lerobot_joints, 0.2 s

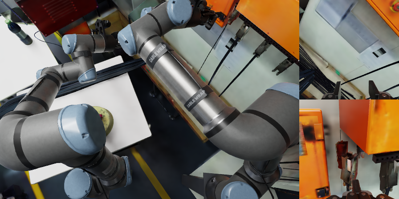R joints -47 -116 -61 -140 24 139, 672 -200 523, 41 -87 -28, -91 -42 0, 0. L joints -71 -103 -112 -29 38 12, 660 175 345, 51 -66 -56, -29 -74 60, 46. Camera 78 6 1071, 36 6 -93, 8 -100 -4
{"right_j1.pos": -47.0, "right_j2.pos": -115.9, "right_j3.pos": -60.8, "right_j4.pos": -140.0, "right_j5.pos": 24.0, "right_j6.pos": 138.8, "right_grip.pos": 0, "left_j1.pos": -70.6, "left_j2.pos": -103.1, "left_j3.pos": -112.1, "left_j4.pos": -29.4, "left_j5.pos": 38.0, "left_j6.pos": 12.0, "left_grip.pos": 52}

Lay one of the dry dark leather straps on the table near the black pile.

{"right_j1.pos": -47.0, "right_j2.pos": -115.9, "right_j3.pos": -60.8, "right_j4.pos": -140.0, "right_j5.pos": 24.0, "right_j6.pos": 138.8, "right_grip.pos": 0, "left_j1.pos": -72.6, "left_j2.pos": -106.8, "left_j3.pos": -111.9, "left_j4.pos": -25.6, "left_j5.pos": 35.7, "left_j6.pos": 9.4, "left_grip.pos": 52}
